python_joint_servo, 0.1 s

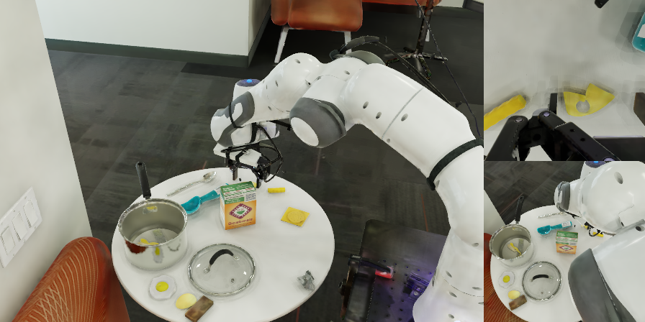R joints -21 71 -22 -71 31 137 45, 575 -434 11, 1 2 -100, 99 -14 1, 78. Camera 188 701 973, 27 -76 -59, -94 -33 0
arm.servo_j([-0.367, 1.245, -0.392, -1.241, 0.549, 2.384, 0.777])
arm.gripper.move(0.078)

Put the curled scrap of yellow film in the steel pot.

arm.servo_j([-0.365, 1.238, -0.394, -1.253, 0.545, 2.382, 0.775])
